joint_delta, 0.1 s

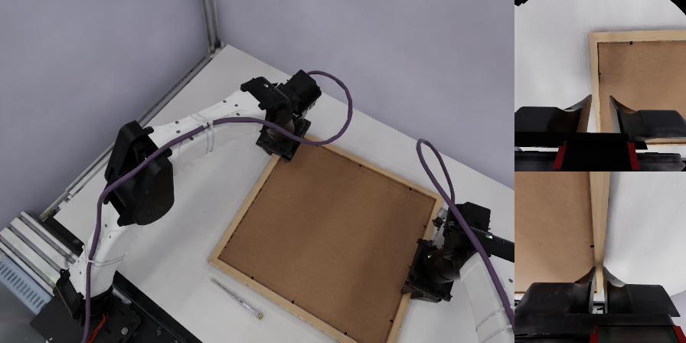R joints 11 127 101 -60 1 7, 398 -221 25, 5 0 -100, 7 -100 1, 15. L joints -16 135 122 -56 -6 -18, 500 177 65, 36 1 -93, 6 -100 2, 39. Camera 137 -6 756, 37 26 -89, 57 -82 0

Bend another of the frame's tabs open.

R500520478514502505485 L509510490562483507501
